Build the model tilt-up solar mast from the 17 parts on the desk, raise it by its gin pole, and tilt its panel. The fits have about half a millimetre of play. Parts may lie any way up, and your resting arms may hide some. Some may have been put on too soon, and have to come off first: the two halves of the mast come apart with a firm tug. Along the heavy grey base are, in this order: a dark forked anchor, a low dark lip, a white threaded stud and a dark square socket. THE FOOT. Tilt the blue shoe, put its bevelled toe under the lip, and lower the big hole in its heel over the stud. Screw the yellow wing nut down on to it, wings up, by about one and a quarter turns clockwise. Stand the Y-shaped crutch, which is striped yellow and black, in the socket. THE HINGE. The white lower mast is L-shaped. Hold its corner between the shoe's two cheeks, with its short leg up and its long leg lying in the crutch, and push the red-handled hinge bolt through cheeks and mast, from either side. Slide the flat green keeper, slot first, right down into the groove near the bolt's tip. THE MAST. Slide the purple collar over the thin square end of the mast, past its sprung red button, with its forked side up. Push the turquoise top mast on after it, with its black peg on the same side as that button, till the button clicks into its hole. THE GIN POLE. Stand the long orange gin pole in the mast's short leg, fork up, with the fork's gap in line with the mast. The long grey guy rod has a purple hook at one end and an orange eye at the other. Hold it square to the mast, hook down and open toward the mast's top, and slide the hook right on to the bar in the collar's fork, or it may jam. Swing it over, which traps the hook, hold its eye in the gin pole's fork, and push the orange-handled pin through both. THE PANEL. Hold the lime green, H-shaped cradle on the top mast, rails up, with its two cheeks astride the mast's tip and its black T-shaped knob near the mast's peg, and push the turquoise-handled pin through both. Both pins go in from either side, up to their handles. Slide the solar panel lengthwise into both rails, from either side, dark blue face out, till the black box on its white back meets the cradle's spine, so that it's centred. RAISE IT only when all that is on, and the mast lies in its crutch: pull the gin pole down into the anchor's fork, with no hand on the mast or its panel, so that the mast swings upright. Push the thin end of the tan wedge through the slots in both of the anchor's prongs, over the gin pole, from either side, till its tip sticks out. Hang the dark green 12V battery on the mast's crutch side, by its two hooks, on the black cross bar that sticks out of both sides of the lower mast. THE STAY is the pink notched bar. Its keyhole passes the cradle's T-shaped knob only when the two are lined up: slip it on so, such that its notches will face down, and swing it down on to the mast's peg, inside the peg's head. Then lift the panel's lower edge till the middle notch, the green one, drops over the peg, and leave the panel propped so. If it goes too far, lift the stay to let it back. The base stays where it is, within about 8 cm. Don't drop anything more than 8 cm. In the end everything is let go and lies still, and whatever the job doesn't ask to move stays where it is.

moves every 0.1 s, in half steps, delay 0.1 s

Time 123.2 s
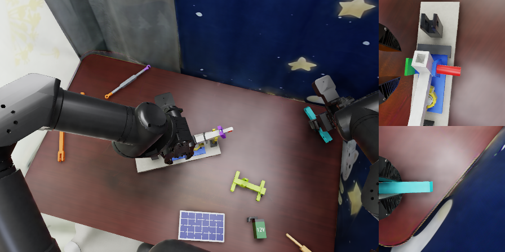C569 R609733343505595531589482542016e592626257 L492719306500600493595502532038e423609293

R434404509520450463490 L495482510475456501500
R428402504524448462490 L496478509475458501500
R428402496527448463490 L493476510473458501500
R427404494527448465490 L495474512473458500500
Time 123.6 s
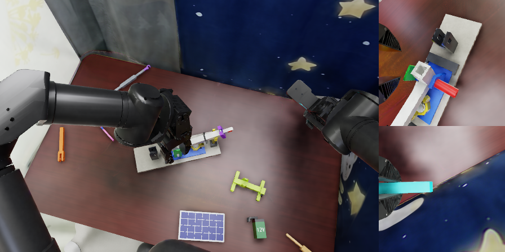C569 R597713345517585551559450563016e591608249 L491714307504597474580512558038e421612294

R426406488530448466490 L491470513470454498500
R423408485530446466490 L491466513466452497500
R415414481527444471490 L490460515460448497500
R411416480528444473490 L488456516455444496500
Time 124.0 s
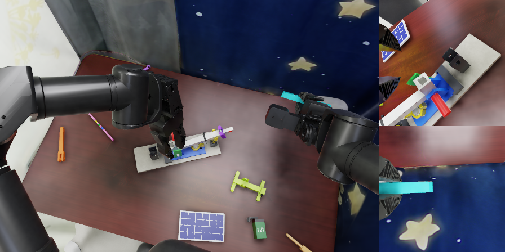C569 R581693344511566574516425564016e590594239 L490707308517587454557529577038e416615294

R403420476526442476490 L489452518455442494500
R397424474523438479490e512474449 L489450518454442492500
R390432473521436486490e523488452 L490450517453444489500
R388438474516436491490 L492452517451444487500
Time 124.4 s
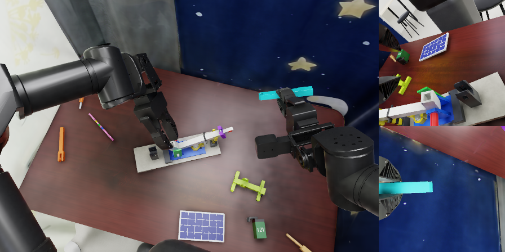C569 R560676339484551585475415546016e590587230 L489696311544567440526555580038e410619293

R384446473512436497490 L494454516449446483500
R385450475511436501490 L496456514451448481500
R382462474508434506490e523532522 L501462512450448479500
R380472472503432512490e516544547 L505464511452450477500
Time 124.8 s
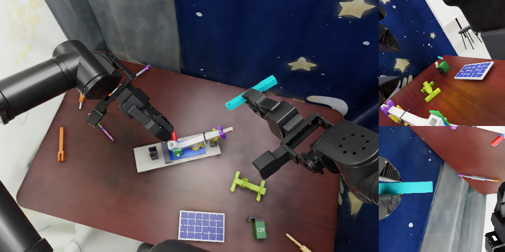C569 R534666332445544570456412521016e592587228 L489685313575536444507580560038e401625290

R387484468501434518490 L506472507455454475500
R392494465499434519490 L511476501457458475500
R406514456498436523490 L509488495470470482500
R418522453501436527490 L505498494480482489500e469534478
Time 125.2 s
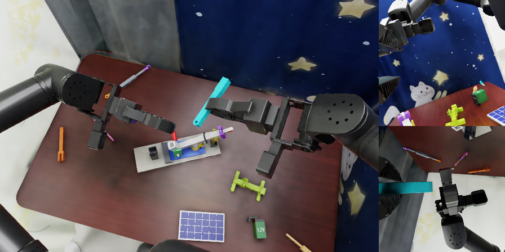C569 R510664323412534533463407499016e591599242 L492678315594506466507593535038e391633285

R443542441503440526490 L503500497490492493500e484522488
R461550436508444527490
R492560429511454524490
R510562426515462523490
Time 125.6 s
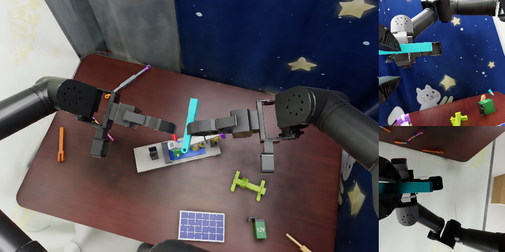C569 R500672309402516492485403482016e586616257 L492678315596500471509595529038e388637283

R517546445511476516490e522556504
R514532463507486508490
R508508485504494507490
R501502496
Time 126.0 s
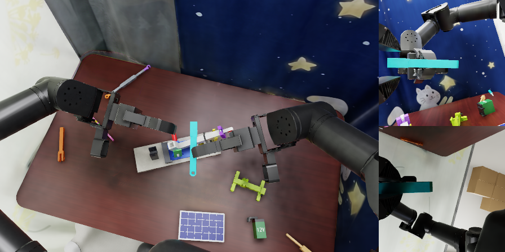C569 R503681299403508477498404473016e589625259 L492678315596500471509595529038e388637283

hold
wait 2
L519500494
L537498491
L547500484
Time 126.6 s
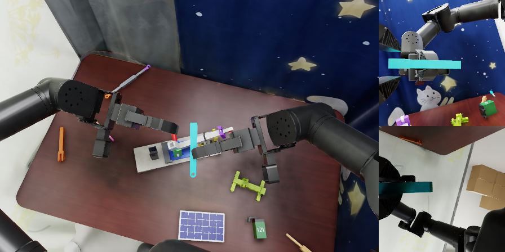C569 R503681299403507476499404473016e589626259 L495677314596499471509595529038e388637283

L551502483
L539502484
L524502491
L512502497501500502462
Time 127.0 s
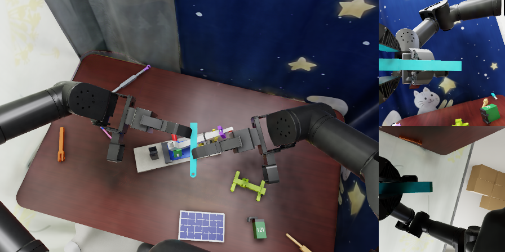C569 R503681299403507476499404473016e589626259 L503677311596499471509595529038e391637285

L504502499501500502462
L500502500501500502472
L500500500501500502483
L500500500500500500483
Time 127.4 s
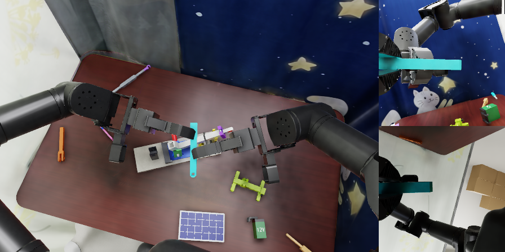C569 R503681299403507476499404473016e589626259 L504678311596500471509595529018e391637286

L500500500500500500483
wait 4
R500500500500500500514
R500500500500500500514
R500500500500500500511
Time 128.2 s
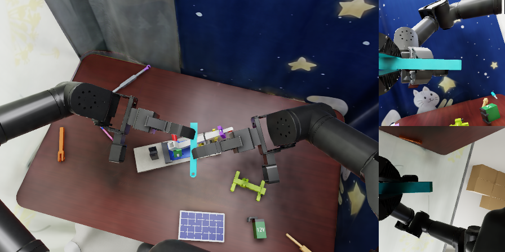C569 R503681299403507476499404473020e589626259 L504678311596500471509595529018e391636286

R500500500500500500505
hold
hold
hold
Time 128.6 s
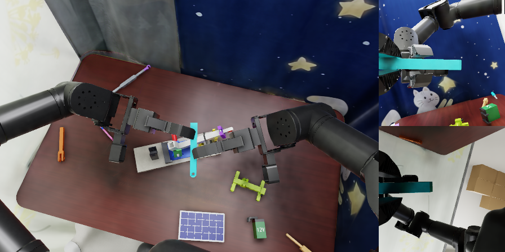C569 R503681299403507476499404473028e589626259 L504678311596500471509595529018e391636286

hold
R511500503
R523498506
R526500505
R524500505
R513500502
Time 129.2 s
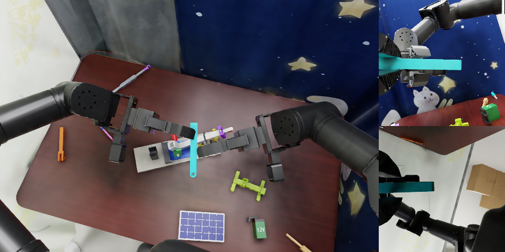C569 R507681300403507476500404473029e590626258 L504678311596500471509595529018e391636286

R505500503
hold
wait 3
R512480499504502486500 L505476503491494505490
R525460499507504473500 L510452505481486507490
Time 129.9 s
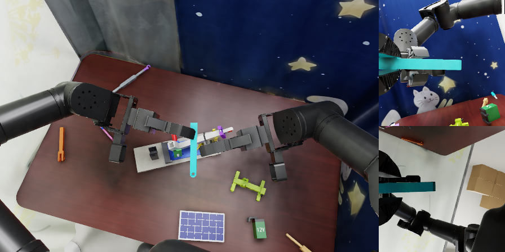C569 R508681300403509477497404473029e591624257 L505677311596501472507596528018e391636285

R565442502512510457500 L515430508472480512490
R600448500516512439500 L521422508465476514490
R628466503520514434500 L528424511463474515490
R638490502522514431500 L532434511461472517490
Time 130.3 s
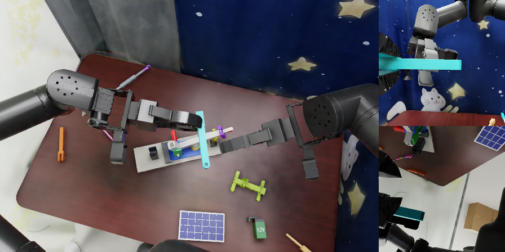C569 R524672301412545486461414466029e593606246 L509663314599505488495600504018e386632281

R627506499518514432500 L541448513457470519490e481492478
R606506500517514437500 L549456513455470517490e492490488
R566502498512510455500 L556472513451468518490
R532498497507504473500 L563486515450466523490
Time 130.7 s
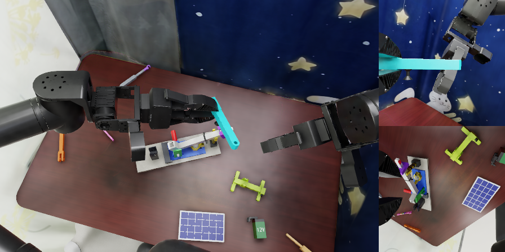C569 R549673301442582502424447463029e593592234 L518653319598518508485593467018e384628278

R512500497502502487500 L564508513450468523490
L565522515452468522490
L561548518450466523490
L559560518450466523490e594470550
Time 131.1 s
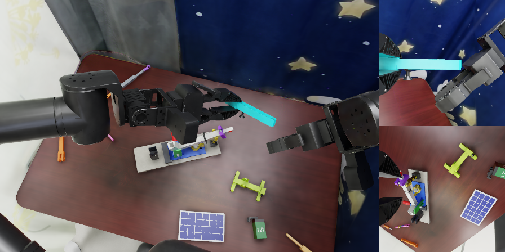C569 R552673301450586505419455463029e591589231 L531657323589540521485570430018e396618284

L554586522448464523490e601492554
L554604520447462524490
L540626517447462524490
L530632518448464521490e596548545
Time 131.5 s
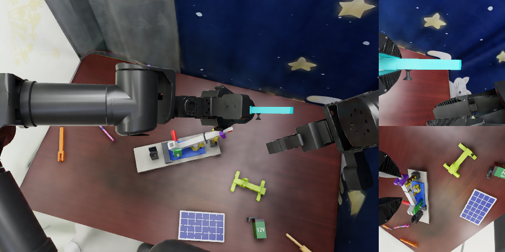C569 R552673301450586505419455463029e591589231 L542676327573564523499535406018e416615294

L515632515454468520490e576566538
L510624507461472516490
L504590505472480510490
L499564504481488507490
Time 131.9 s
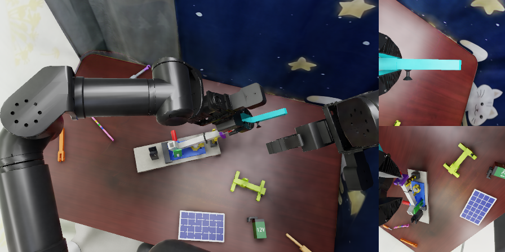C569 R552673301450586505419455463029e591589231 L545701329560579515518506402018e432624300

L497530505493494504490
L498512499
hold
hold
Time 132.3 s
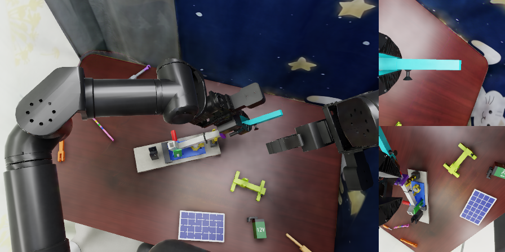C569 R552673301450586505419455463029e591589231 L544707329557581514522501402018e435627301

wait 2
L492508500
L484512501499500502490
L485508500
L493504498
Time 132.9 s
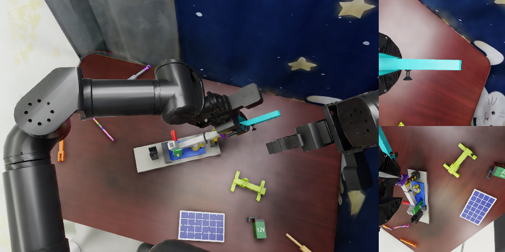C569 R552673301450586505419455463029e591589231 L543708329556582513522501402018e434627301

L496502499
L494502500
L494502500
L494502500
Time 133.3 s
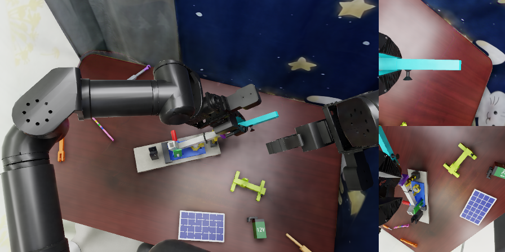C569 R552673301450586505419455463029e591589231 L542708329556582513522501402018e433627301

L494502500
L494504500
L496502499
hold
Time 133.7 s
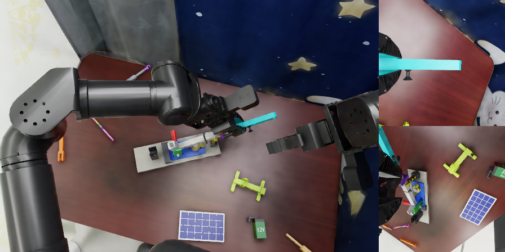C569 R552673301450586505419455463029e591589231 L540709329556582513521501402018e432627301

hold
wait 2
L487506499
L476510495
L469514492
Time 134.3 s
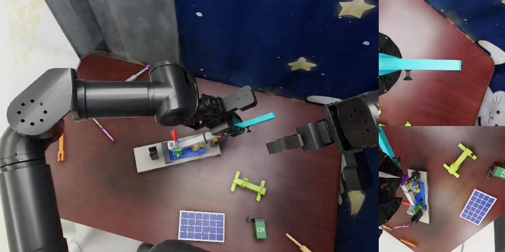C569 R552673301450586505419455463029e591589231 L539709329556582513521501402018e430627301

L466516491
L480512495
L493506498
L498504499
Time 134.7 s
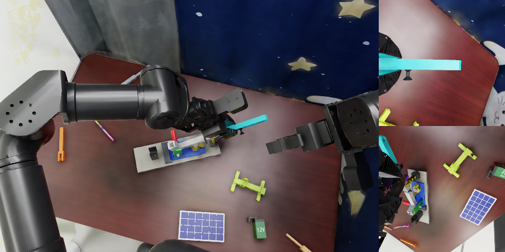C569 R552673301450586505419455463029e591589231 L534711328556581513522501402018e425628300

L498504499
L498504499
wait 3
L498502499500500500514
L498502499500500500514
L500502500498500501512
L504496501499500498506
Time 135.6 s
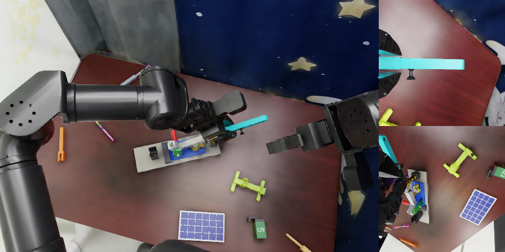C569 R552673301450586505419455463029e591589231 L534712327556582513522501402027e425629300

L504494501
L504496499
L502496501
hold
L489478497
L474460495
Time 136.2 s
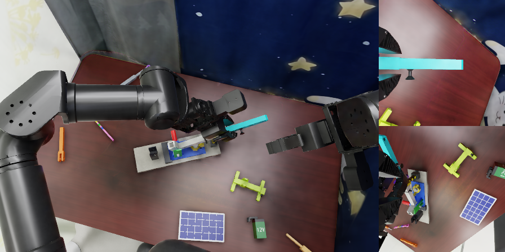C569 R552673301450586505419455463029e591589231 L533711327556582513522500402030e424628300

L455456496504512505500
L441464496503524510500
L416480504504534515500
L395494510506542521500
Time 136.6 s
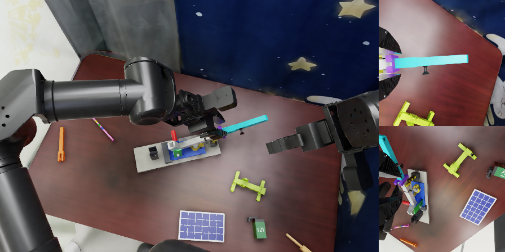C569 R552673301450586505419455463029e591589231 L523704326554584506508502400030e417623297

L374502509506544521500e432502474
L365504510506544521500e422514468
L363512508504540520500
L363514508503540518500
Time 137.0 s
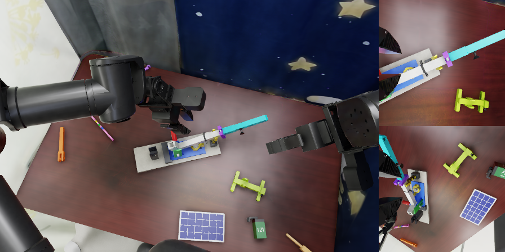C569 R552673301450586505419455463029e591589231 L497704328540592494474505404030e403623291

L357518510503540518500
L360520511503538518500
L361522515503536518500e443540462
L361522515505536517500e448546465
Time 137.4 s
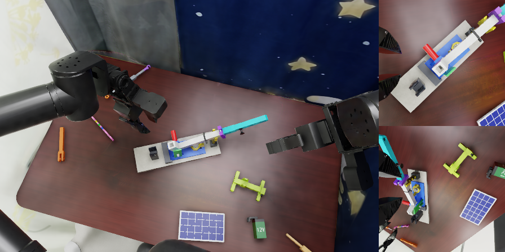C569 R552673301450586505419455463029e591589231 L467708329523596486445502417030e390626283

L362528513503536516500
L362528513503536518500
L360532513503538518500
L362534513503540518500
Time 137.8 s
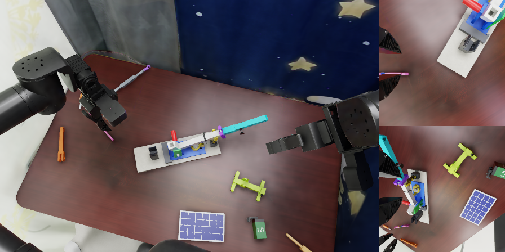C569 R552673301450586505419455463029e591589231 L439713332507599486423496437030e383633277

L360538513504540522500e490528493
L360540511502542522500e495528497
L374542509502546520500
L382544511504548522500
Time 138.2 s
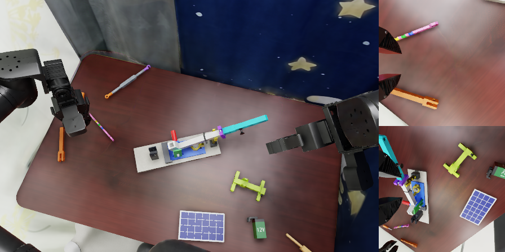C569 R552673301450586505419455463029e591589231 L410721335487599490407484466030e381637276

L421532506503536518500
L452522501501524512500
L482510501501512504500
L496502501
